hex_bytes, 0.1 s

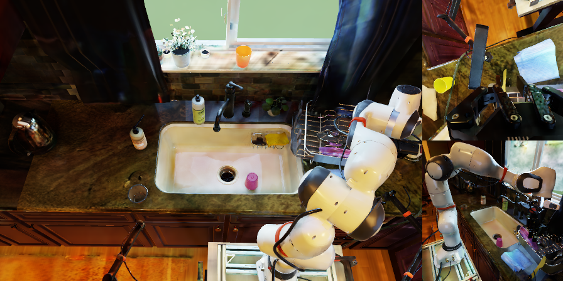R 686 1120 584, 17 95 -25, -93 24 29, 34. Camera 1423, 0 86 52, 100 0 0

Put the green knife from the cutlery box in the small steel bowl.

84189087484674687C9D8
